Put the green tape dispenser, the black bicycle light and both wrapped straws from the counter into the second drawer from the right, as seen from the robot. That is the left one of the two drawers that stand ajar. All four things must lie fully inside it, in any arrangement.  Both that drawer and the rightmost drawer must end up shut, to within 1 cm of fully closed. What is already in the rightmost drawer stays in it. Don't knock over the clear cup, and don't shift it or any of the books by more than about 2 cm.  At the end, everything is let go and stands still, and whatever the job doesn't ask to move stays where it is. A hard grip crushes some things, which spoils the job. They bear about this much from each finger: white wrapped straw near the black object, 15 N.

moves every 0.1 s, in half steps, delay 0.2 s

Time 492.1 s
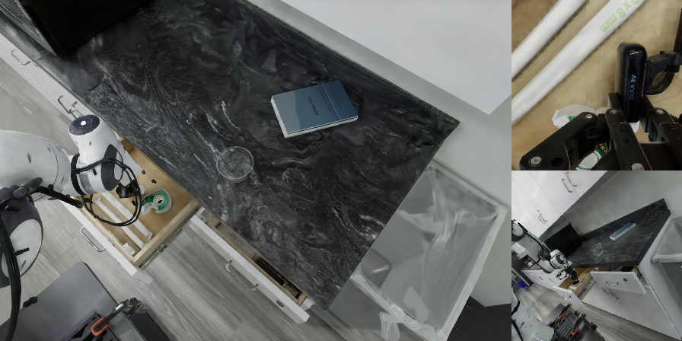C563 R403741360502600496490504599023e406591280

R497502518504502496524
R497502514504502496524
R496504512504502496516
R496504510502502496507
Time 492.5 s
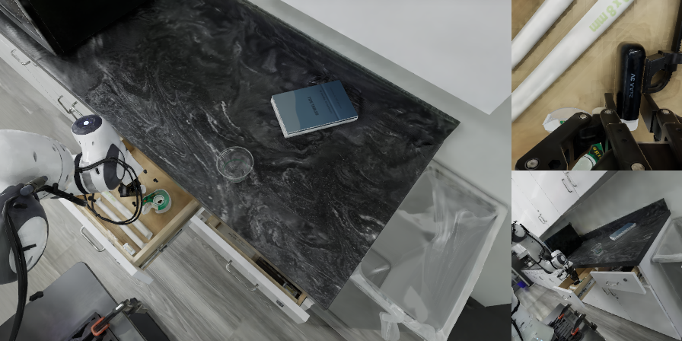C563 R403741361502600496491504599040e406592282

R496506506
R498506504
R500504502
hold
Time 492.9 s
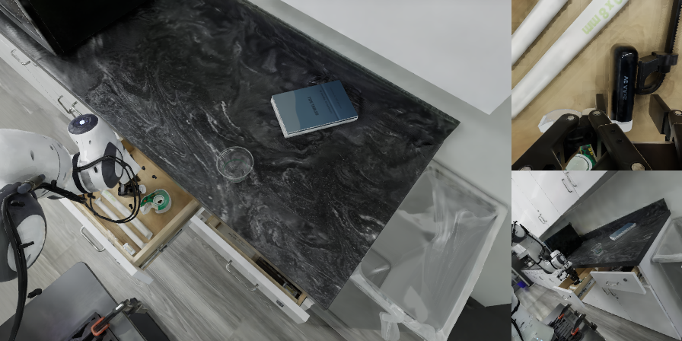C563 R402741362504600497492503600047e405593282

hold
hold
hold
hold
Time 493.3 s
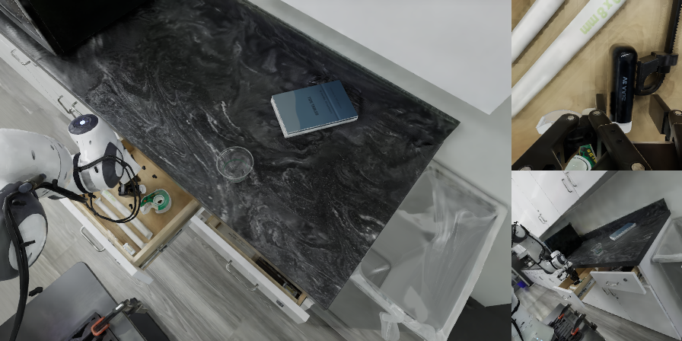C563 R403742363504600497492503600047e405592282

R498474494
R496448492
R473406475498486498500
R448370456494474494500
R415356425488448488500
R394356402481428483500
R388368382477414479460
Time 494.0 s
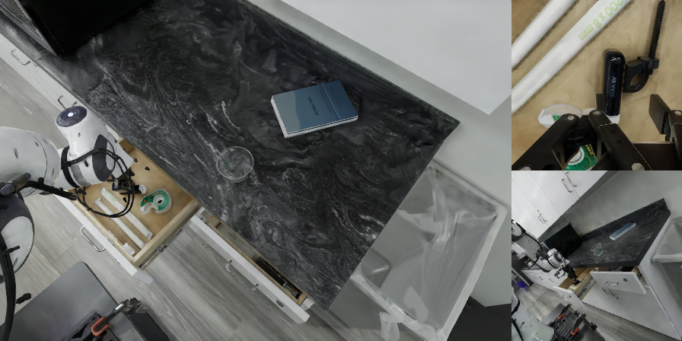C563 R396730363506600498482503598047e402586277

R391380372473406477460
R411394369473414481460
R429404371475426483469
R453440376480446487479
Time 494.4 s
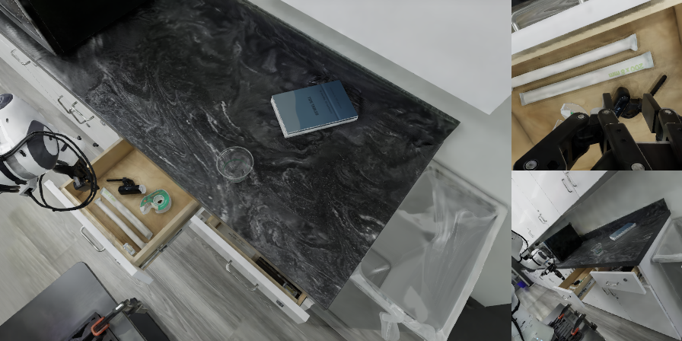C563 R376712350518598493444516581024e393575265

R468472379484462491489
R482528383488476494500
R490572384490486498500
R498594404494492500500
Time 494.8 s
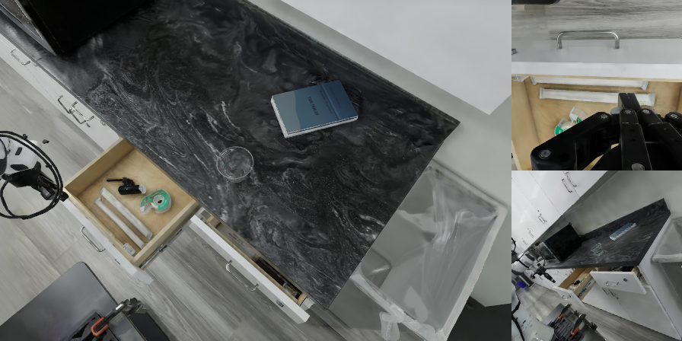C563 R367707335526596491429525565002e388569257

R503600422
R508586454
R511570478
R516542499
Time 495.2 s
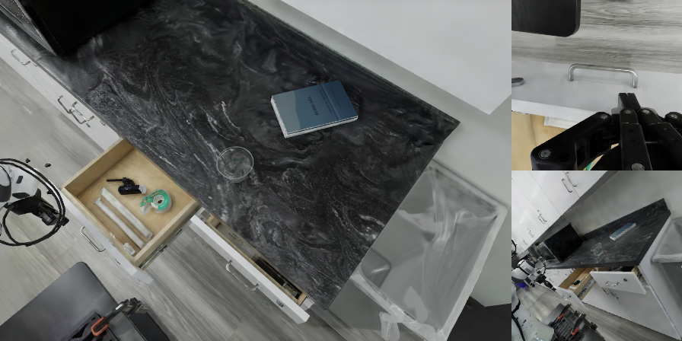C563 R367720324526596490426527562002e388570258

R520524513
R523508523500500498497
R523502527
R529502533500498496498
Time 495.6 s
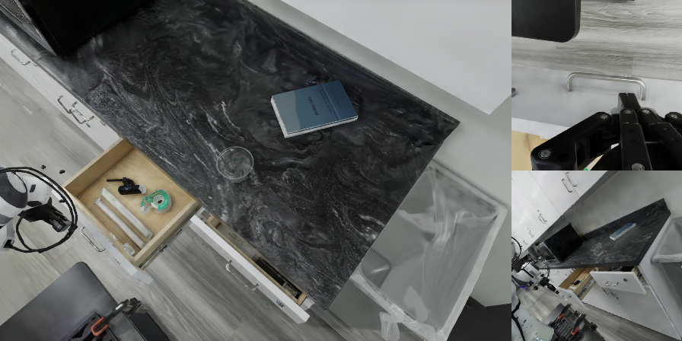C563 R370726325526596490427527563002e389573263

R535502535500496494500
R550502552504494488500
R565502568505494484500
R575502577507494482500
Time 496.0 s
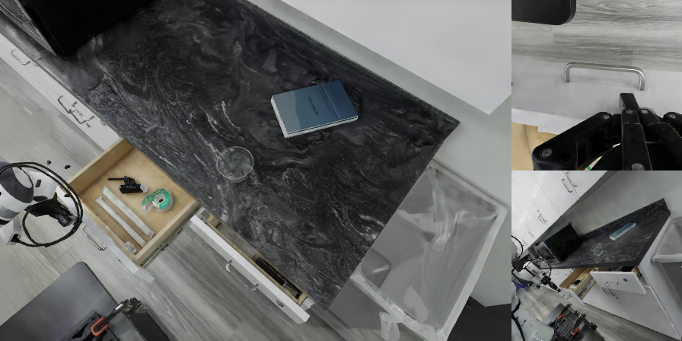C563 R372726329528596492427527562000e390575265

R579502583507494480500
R579502583509494480500
R577502579509494478500
R575502577507496478500
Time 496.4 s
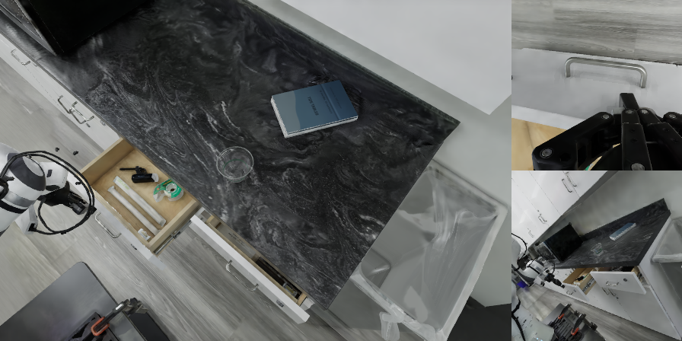C563 R382726340535594498426529561000e390577268

R571502575507496478500
R571502575507496480500
R571502575507494480500
R571502577507494480500
